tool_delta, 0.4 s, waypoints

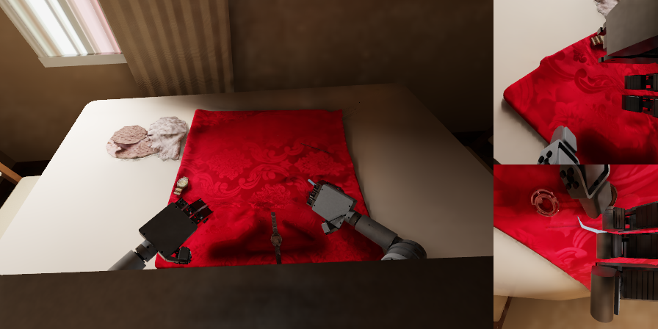R 289 700 376, 48 77 42, 40 23 -89, 0, tips -61 -85 118, -59 -91 115, -32 -94 96, -6 -90 64. L -178 625 235, -7 100 3, 21 -1 98, 85, tips -58 67 139, -77 161 130, -56 189 129, -11 105 32. Base. Camera 717, -1 78 62, 100 2 0

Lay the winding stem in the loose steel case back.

R501498497501499500511t501505506i499497503m496485521r500500500 L500500500500499500501t500501500i500499500m500500500 B500500500
